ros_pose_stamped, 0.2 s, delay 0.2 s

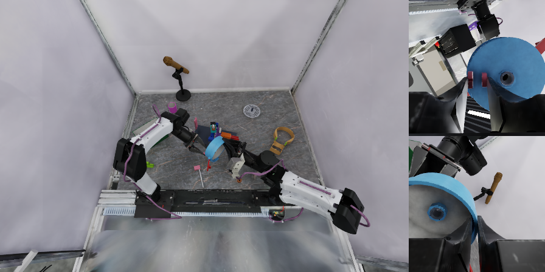R 190 -47 287, 44 88 16, 43 -36 82, 8. L 178 38 217, -35 -76 -55, 67 -61 41, 25. Camera -173 0 971, 50 5 -87, 1 -100 -5
right_pose: {position: {x: 0.1897, y: -0.0466, z: 0.2867}, orientation: {x: -0.325, y: -0.562, z: -0.759, w: 0.045}}
right_gripper: {position: 0.0083}
left_pose: {position: {x: 0.1777, y: 0.0376, z: 0.2171}, orientation: {x: 0.838, y: 0.267, z: -0.323, w: 0.350}}
left_gripper: {position: 0.0252}

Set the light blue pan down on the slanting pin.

right_pose: {position: {x: 0.1908, y: -0.0472, z: 0.2855}, orientation: {x: -0.326, y: -0.558, z: -0.762, w: 0.043}}
right_gripper: {position: 0.0000}
left_pose: {position: {x: 0.1818, y: 0.0424, z: 0.2219}, orientation: {x: 0.840, y: 0.265, z: -0.316, w: 0.352}}
left_gripper: {position: 0.0358}
